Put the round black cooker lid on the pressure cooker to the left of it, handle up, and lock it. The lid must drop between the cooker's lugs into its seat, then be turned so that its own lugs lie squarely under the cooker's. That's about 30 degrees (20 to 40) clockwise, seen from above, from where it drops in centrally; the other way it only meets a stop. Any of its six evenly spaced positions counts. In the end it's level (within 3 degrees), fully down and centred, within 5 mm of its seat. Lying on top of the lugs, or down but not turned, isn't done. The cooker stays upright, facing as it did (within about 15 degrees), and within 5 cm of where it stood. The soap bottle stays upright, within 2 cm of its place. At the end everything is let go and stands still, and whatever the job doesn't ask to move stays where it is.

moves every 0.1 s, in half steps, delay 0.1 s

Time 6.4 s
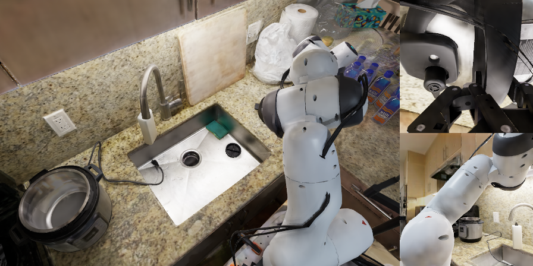C553 R600701448460591511472500404028e565599347

R500490502
R500490502
R500490502
R502492502
R502494502
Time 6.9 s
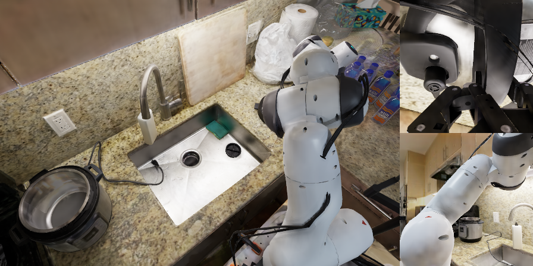C553 R600700448459591512472500404028e566599347

hold
hold
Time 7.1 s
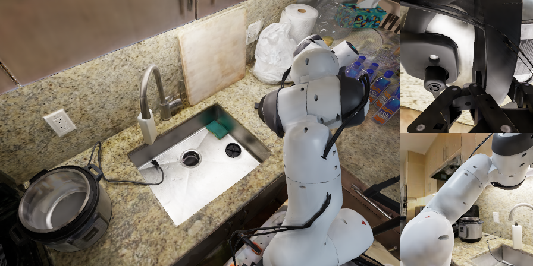C553 R600700448459590512472500404028e566598347

hold
hold
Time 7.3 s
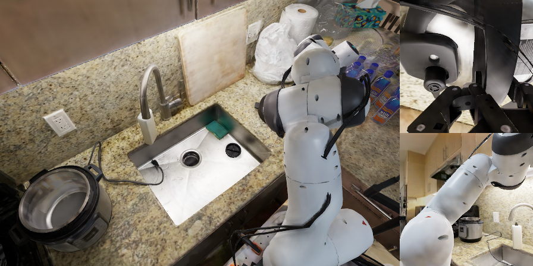C553 R600700448459590512472500404028e566598346

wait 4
R500488500
R500476500
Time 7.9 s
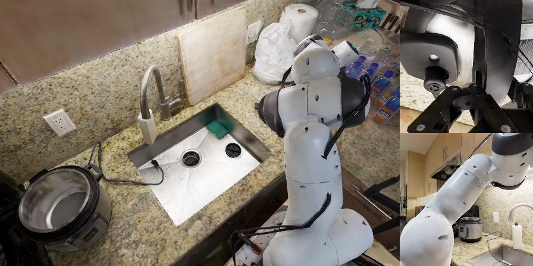C553 R600700448459590511473500404028e566598346

R493448495
R487424489
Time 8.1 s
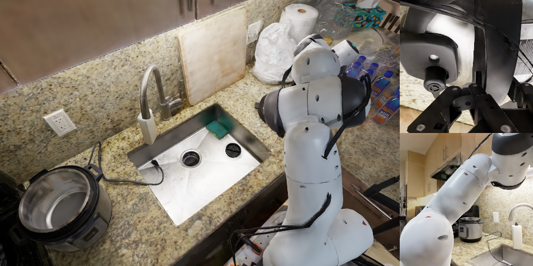C553 R600698448459591511473500404028e566598346

R467394469
R447372451
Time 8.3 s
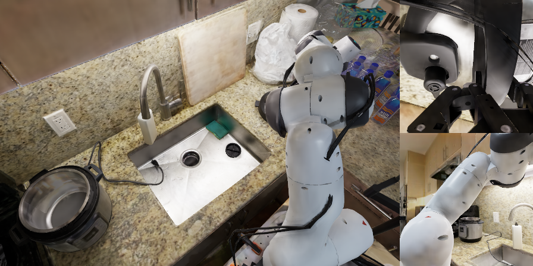C553 R600694448459591511473499404028e566596344

R414366424500504500490
R386370401500506502490
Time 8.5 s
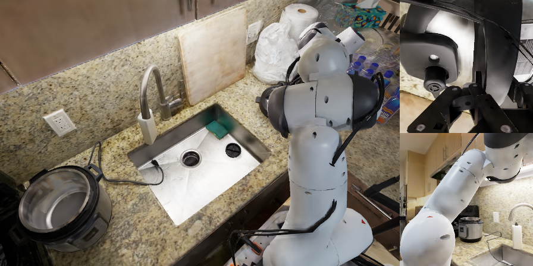C553 R598684446461591511474500404028e566591339

R363388379502508504490
R353404372505510506490
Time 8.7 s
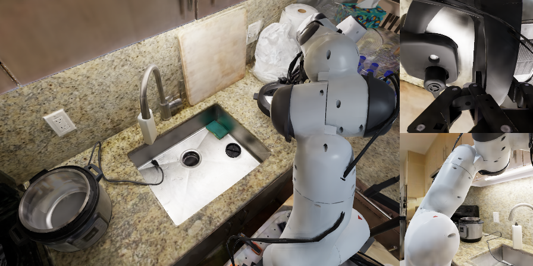C553 R591673441462592509473499404028e565583330

R344422365505510508490
R338430361507510511490
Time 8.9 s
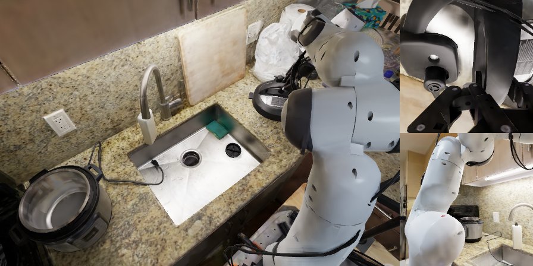C553 R583666433465593509471498404028e568576316

R332430362510510515490
R328420366514510519490
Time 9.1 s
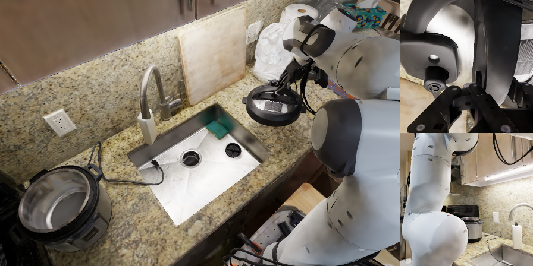C553 R573663423467594507468497405028e576571303

R328414368516510519490
R334422366514510515490
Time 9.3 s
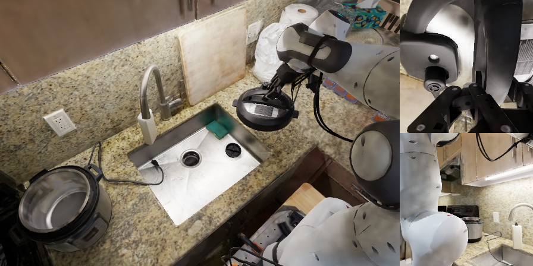C553 R561657414466593509467497406028e586570291

R340442367511512511490
R343460371509512507490
